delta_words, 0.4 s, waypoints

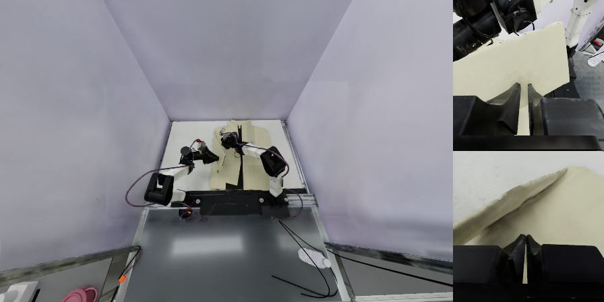R -39 851 575, -67 48 56, 64 0 77, 0. L -68 740 388, 100 -4 9, 7 -31 -95, 10. Camera 959, -1 86 51, 100 1 0

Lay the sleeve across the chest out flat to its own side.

L right 1 up 4 away 2 tipaway 2 close 10
